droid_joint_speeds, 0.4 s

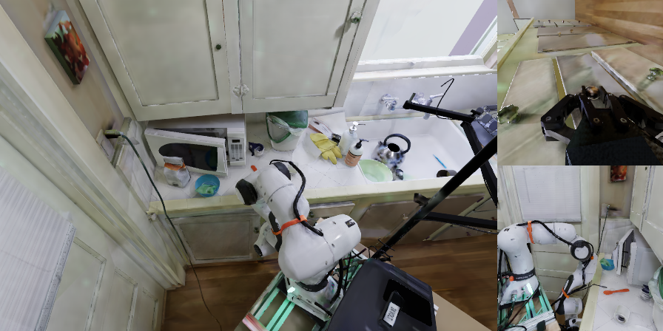R joints -20 90 -5 -108 -99 111 118, 140 -346 -288, -29 -91 -29, 22 23 -95, 35. Camera -25 336 1051, 41 -47 -78, -75 -66 0

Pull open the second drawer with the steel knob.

[-0.04, 0.00, 0.09, -0.11, 0.17, -0.01, 0.04, 1.00]
